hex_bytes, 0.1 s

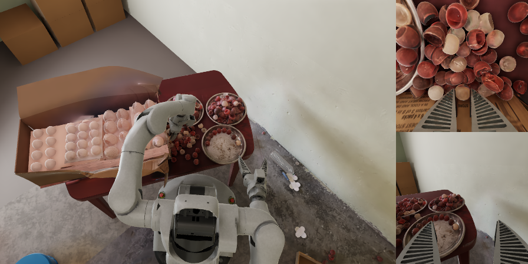R 300 1127 494, 9 35 93, 100 0 -9, 119. L -133 1280 701, -27 96 -7, 19 -2 -98, 27. Camera 1328, 2 87 50, 100 -2 0

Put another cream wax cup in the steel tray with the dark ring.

80080080080080080001C80081B79A80684882DCDE
